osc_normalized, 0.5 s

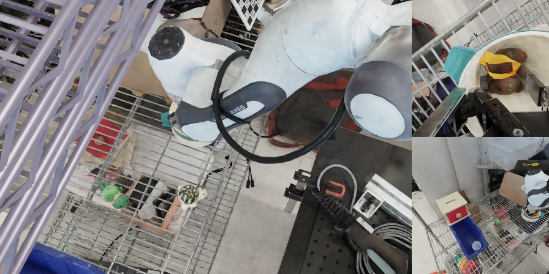R 622 -183 17, -12 -17 -98, 47 86 -20, 52. Camera 370 370 1111, 18 -42 -89, -92 -40 0

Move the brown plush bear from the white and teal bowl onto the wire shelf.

[0.002, 0.005, 0.036, -0.008, 0.003, 0.000, 1.00]
